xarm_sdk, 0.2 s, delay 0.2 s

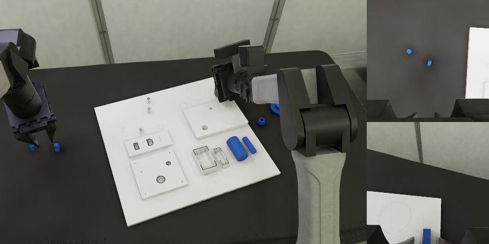R 573 -230 28, 81 24 -53, 28 -96 0, 37. L 376 220 142, 34 9 -94, 26 -96 0, 26. Camera -121 -5 711, 66 -10 -75, -16 -99 -1
right.set_servo_cartesian([573.3, -229.8, 27.5, 179.5, -57.9, 16.9])
right.set_gripper_position(426)
left.set_servo_cartesian([376.0, 220.0, 142.1, 179.9, -20.6, 15.3])
left.set_gripper_position(304)

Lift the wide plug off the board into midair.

right.set_servo_cartesian([573.5, -229.5, 49.0, 178.9, -59.5, 17.3])
right.set_gripper_position(0)
left.set_servo_cartesian([375.8, 220.2, 142.3, 179.9, -20.5, 15.3])
left.set_gripper_position(301)
